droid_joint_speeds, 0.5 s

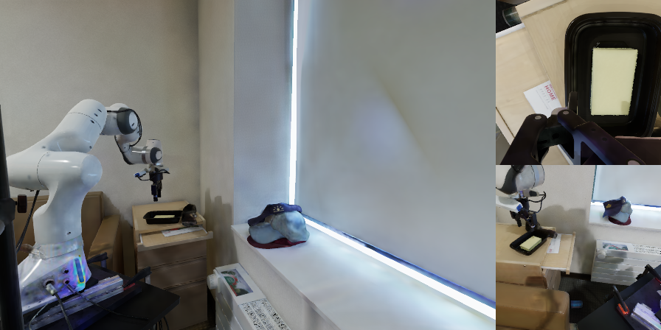R joints 26 47 -1 -79 1 129 80, 674 322 144, 4 1 -100, 84 54 4, 80. Camera -380 -810 524, 89 45 -12, 45 -89 1

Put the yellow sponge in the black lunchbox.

[0.00, 0.00, 0.00, 0.00, 0.00, 0.00, 0.00, 0.10]
